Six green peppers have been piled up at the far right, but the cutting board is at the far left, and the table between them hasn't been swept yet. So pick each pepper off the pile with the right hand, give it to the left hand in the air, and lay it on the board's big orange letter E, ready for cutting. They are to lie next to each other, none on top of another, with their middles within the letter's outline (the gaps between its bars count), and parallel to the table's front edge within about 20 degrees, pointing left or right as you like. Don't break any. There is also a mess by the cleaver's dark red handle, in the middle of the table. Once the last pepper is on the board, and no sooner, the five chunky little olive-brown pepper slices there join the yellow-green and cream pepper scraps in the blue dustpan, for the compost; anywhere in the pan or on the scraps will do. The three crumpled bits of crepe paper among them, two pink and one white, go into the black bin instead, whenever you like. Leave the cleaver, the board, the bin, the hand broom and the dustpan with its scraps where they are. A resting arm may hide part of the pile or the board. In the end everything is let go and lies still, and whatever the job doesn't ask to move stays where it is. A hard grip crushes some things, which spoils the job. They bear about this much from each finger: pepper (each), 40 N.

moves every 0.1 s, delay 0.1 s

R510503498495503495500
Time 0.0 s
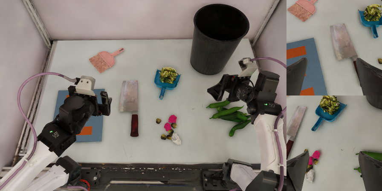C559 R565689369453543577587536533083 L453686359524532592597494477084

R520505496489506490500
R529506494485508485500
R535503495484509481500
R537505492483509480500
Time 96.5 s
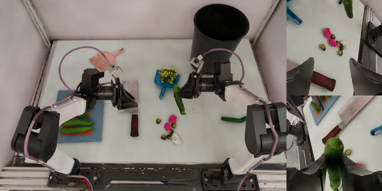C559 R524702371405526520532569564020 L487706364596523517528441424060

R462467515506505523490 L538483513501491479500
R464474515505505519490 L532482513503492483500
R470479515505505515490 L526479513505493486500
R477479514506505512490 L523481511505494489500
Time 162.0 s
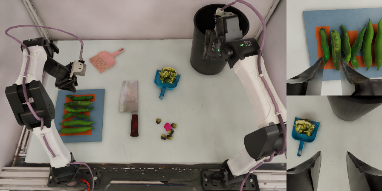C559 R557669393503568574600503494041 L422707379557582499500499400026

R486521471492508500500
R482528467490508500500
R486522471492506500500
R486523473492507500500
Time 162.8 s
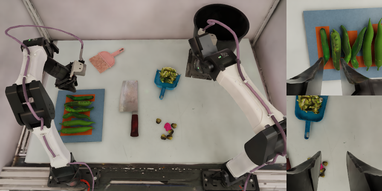C559 R542684379504579562599505487041 L422707379557582499500499400026

R486530479491508498500
R482539477489508498500
R486533481490506497500
R486536482489506497500
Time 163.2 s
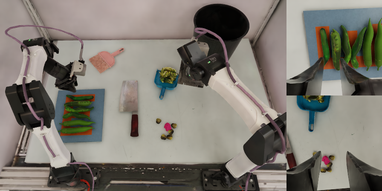C559 R535691374504582556598506483041 L422707379557582499500499400026

R486536482490507497500
R482541479489507497500
R486536481490506497500
R486535482490506497500
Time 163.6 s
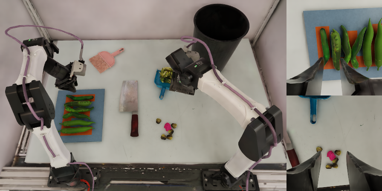C559 R528700370506587549598505480041 L422707379557582499500499400026

R485535483490507498500
R480540480489506498500
R484535481490505498500
R483536481490505499500
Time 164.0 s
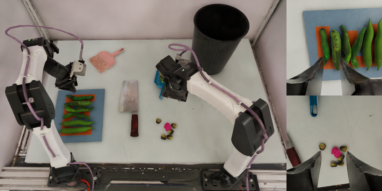C559 R524708368508590543597503476041 L422707379557582499500499400026

R482535482491505500500
R479539482490505500500
R483536482490504499500
R487534484491504499500
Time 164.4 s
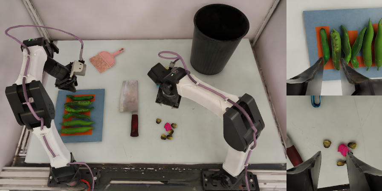C559 R517718364508593535596502472041 L422707379557582499500499400026

R491528486492504499500
R493526487493504499500
R494525486493503499500
R496523486493502498500
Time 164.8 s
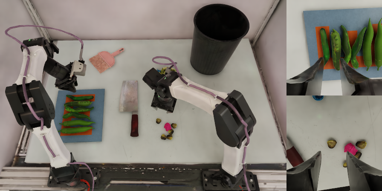C559 R514724363508595532595502469041 L422707379557582499500499400026

R498519487494502498500
R499517488494502497500
R499517488494501497500
R500517487494501497500
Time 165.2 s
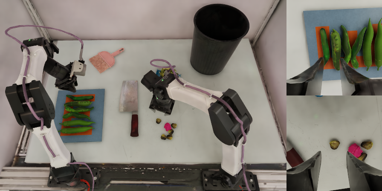C559 R512727362507595529595503468041 L422707379557582499500499400026

R500517487494501497500
R501513488495501497500
R503511488496501497500
R504509489496500496500
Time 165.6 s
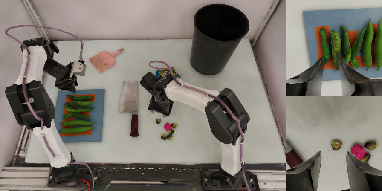C559 R511730361507596527594503467041 L422707379557582499500499400026

R505509489496500496500
R505508489496500496500
R505508489496500496500
R505507489496500496500
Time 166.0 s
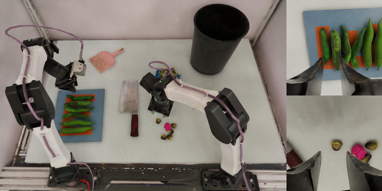C559 R510731361507596527594503467041 L422707379557582499500499400026

R505506491496500496500
R505503494497500497500
R505501496
R503499498
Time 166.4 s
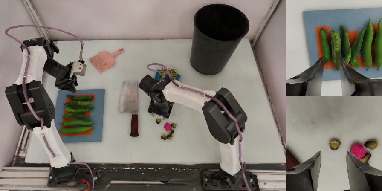C559 R511732359509597525594500467041 L422707379557582499500499400026

R501498500
hold
R500498501
R499498502
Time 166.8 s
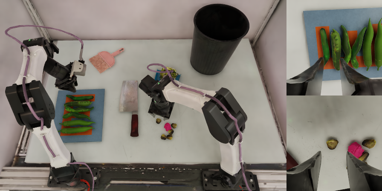C559 R511732358510597524594498467041 L422707379557582499500499400026

R499498502
R499498502
R499498502
R499498502
R499498502
R499498502
R498505501501507501500
R498510500501512501500
R498511500501512501500
R500515498500511500500
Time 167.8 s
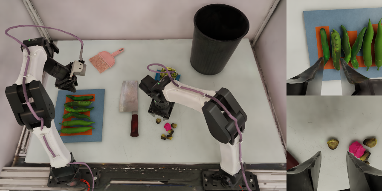C559 R511732359510597523593500462041 L422707379557582499500499400026

R501518498500508499500
R501520498500506498500
R500519498500505499500
R499518499501505499500
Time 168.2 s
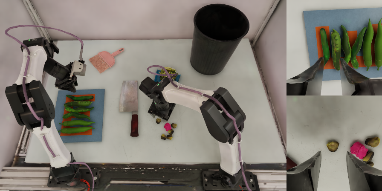C559 R511736358512597522589499454041 L422707379557582499500499400026

R499518499501504499500
R499516499501504499500
R499514499
R500511499
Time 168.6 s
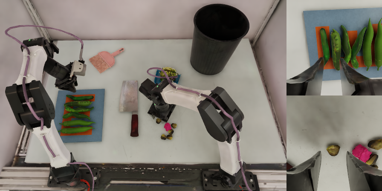C559 R511738358512597521587500451041 L422707379557582499500499400026

R500509499
R500508499
R501508499
R501508499
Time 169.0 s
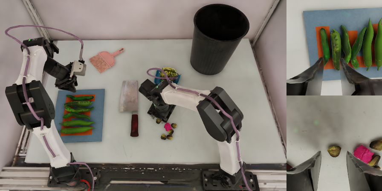C559 R511739358512597521587500450041 L422707379557582499500499400026

R502505500
R501502501
R501500502
R501500502
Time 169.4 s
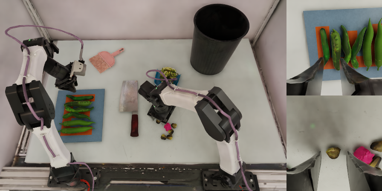C559 R511740357513597521587499450041 L422707379557582499500499400026

R501500502
R501500502
R501500502
R501500502
R501500502
R501500502
R501500502
R501500502501500499493
R501500502501500499493
R501500501501500499486
R501500501500500500486
R500501500500500500486
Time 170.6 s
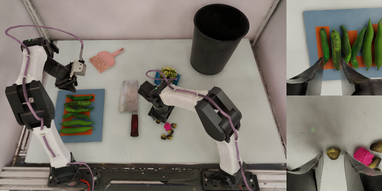C559 R511740358514596522587499450030 L422707379557582499500499400026

R500501499499500500486
R500501499499500501487
R499501499499500501487
R499501499499500501493
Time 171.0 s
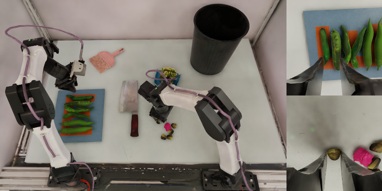C559 R511740358514596522587499450022 L422707379557582499500499400026

R499501499499500501493
R500501499499500501493
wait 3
R500484502501499500490
R500467504502498499490
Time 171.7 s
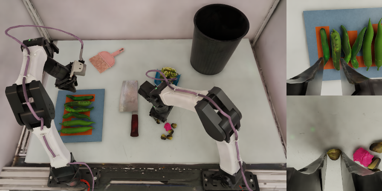C559 R511740358514596522587499450022 L422707379557582499500499400026

R501448516506495498490
R502430530511493497490
R506426548515490495490
R511441538512492495490
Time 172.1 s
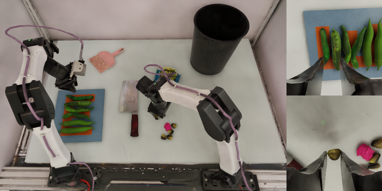C559 R508730364513595528589502455022 L422707379557582499500499400026

R517446544512492493490
R519459541511492492490
R516462547512491492490
R515470551512491492490
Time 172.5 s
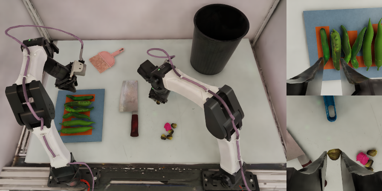C559 R511718377513591539592504460022 L422707379557582499500499400026

R513481537508493492490
R511483538508493492490
R509481542510493493490
R508477552513493494490
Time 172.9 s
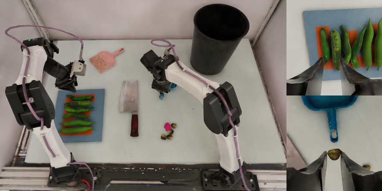C559 R514717386516589543594500465022 L422707379557582499500499400026

R507479542511494496490
R509480545512495496490
R508480547512494496490
R506480553513493496490
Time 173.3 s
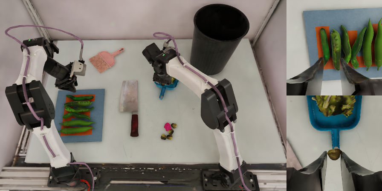C559 R515716396516586549595499470022 L422707379557582499500499400026

R507485554512495497490
R508489548509497497490
R506490538507498498490
R503493526506499498490
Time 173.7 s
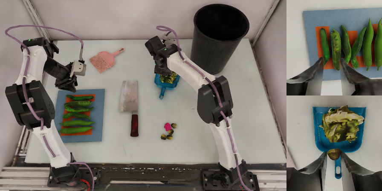C559 R517718409516582554596499474022 L422707379557582499500499400026

R502496515506499499490
R501493511506499499490
R501495510506499500490
R502495508505500499490
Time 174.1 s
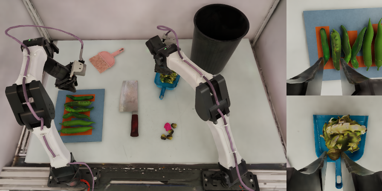C559 R517721412516582555597498475022 L422707379557582499500499400026

R502495508505500500490
R501494508505500500490
R501494508505500500490
R501492508505500500490
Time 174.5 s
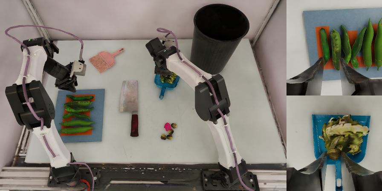C559 R517724412516582555597498475022 L422707379557582499500499400026

R501492508505500500490
R502492507505500499490
R502491507505500499490
R502489507505500499490
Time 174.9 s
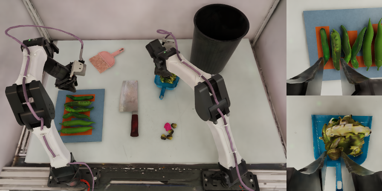C559 R517726412516582556597499475022 L422707379557582499500499400026

R502487507505500499490
R503487506504500499490
R503487506504500499490
R503487506504500499490
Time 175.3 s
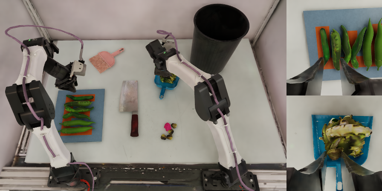C559 R517726413516581556597499475022 L422707379557582499500499400026

R502487506504500499490
R502488505504500500490
R501488504503501500490
R500489503
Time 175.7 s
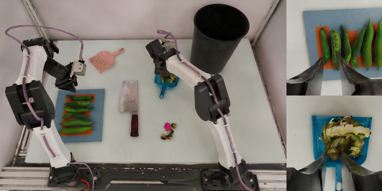C559 R518725413517580557597498475022 L422707379557582499500499400026

R500490502
R500490502
R499491502
R499491501
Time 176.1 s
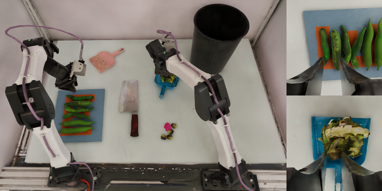C559 R518725414517580558597497475022 L422707379557582499500499400026

R499491501
R499493500
R500496500
hold
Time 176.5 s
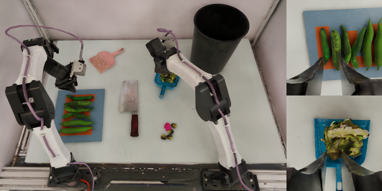C559 R517722414516579560597499475022 L422707379557582499500499400026

R501504498
R501505498
R500504498
R500504499
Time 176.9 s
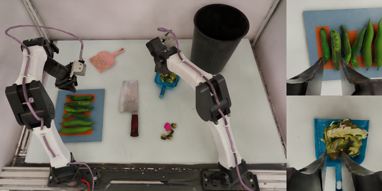C559 R518722414517579559597499475022 L422707379557582499500499400026

R500504499
R499504499
R499503499
R500503499
R500503499499499500517
R500503499499499500517
R499503499500499500515
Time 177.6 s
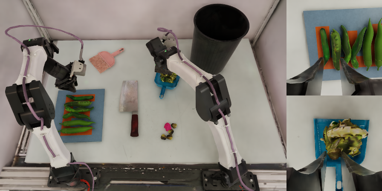C559 R518722414517579559597499475029 L422707379557582499500499400026

R499503499
R500503499
R499503500
hold
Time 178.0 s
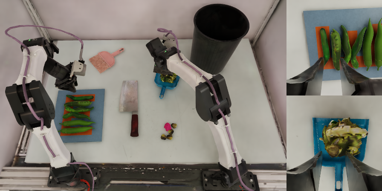C559 R518723414517579558597498475038 L422707379557582499500499400026

R498494502
R498489502
R499482501
R499475501
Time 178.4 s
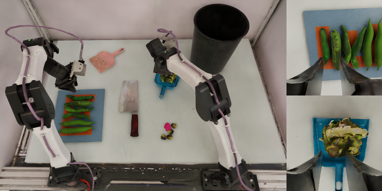C559 R518723414517579559597498475038 L422707379557582499500499400026

R498473487499495500500
R498475472497490499500
R499484457494482497500
R497491450492476496500
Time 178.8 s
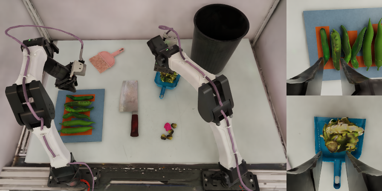C559 R519717411515579559597498477038 L422707379557582499500499400026

R490497450493472497500
R485502452493469497500
R485505453493469497500
R485504455494468498500
